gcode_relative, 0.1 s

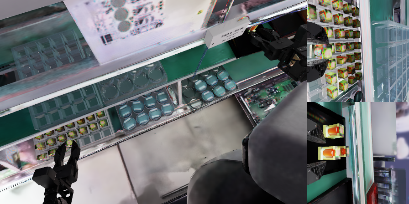R 478 -440 217, 94 -7 -34, -8 -100 1, 40. L 347 474 99, 86 -14 -50, -15 -99 1, 31. Camera 163 171 852, 28 -11 -95, -38 -93 0

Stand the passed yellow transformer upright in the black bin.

T1 G91 G1 X-3.7 Y0.0 Z4.5 A0.0 B0.0 C0.0 S40.6
T2 G91 G1 X-0.1 Y-0.3 Z4.7 A0.0 B0.0 C0.0 S17.5
